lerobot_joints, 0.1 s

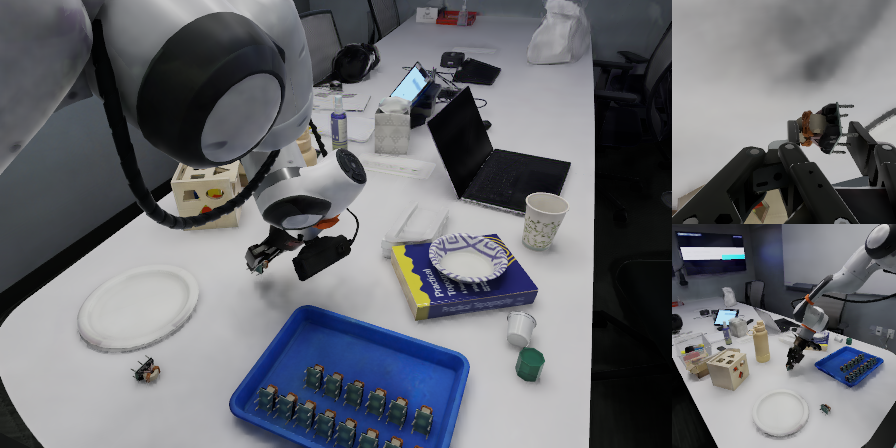R joints -33 57 30 -101 25 144 -106, 624 62 55, 3 63 -78, -94 28 19, 40. Camera 20 -385 641, 76 34 -56, 38 -92 -4
{"j1.pos": -32.7, "j2.pos": 56.8, "j3.pos": 29.7, "j4.pos": -101.4, "j5.pos": 24.9, "j6.pos": 144.4, "j7.pos": -105.8, "grip.pos": 46}

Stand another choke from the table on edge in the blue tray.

{"j1.pos": -33.6, "j2.pos": 54.4, "j3.pos": 30.4, "j4.pos": -103.1, "j5.pos": 25.9, "j6.pos": 143.7, "j7.pos": -105.0, "grip.pos": 0}
